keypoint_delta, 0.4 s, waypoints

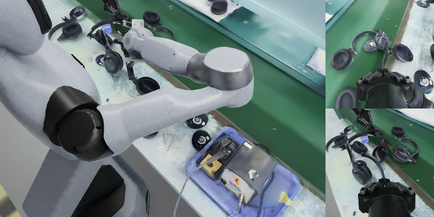R -122 798 784, -15 79 59, 99 9 12, 5. L -205 850 1069, 48 85 -21, -39 -1 -92, 4. Camera 971, 0 84 54, 100 0 0

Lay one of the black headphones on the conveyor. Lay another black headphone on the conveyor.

R592470475515500505506498502 L548437442515498525505498519
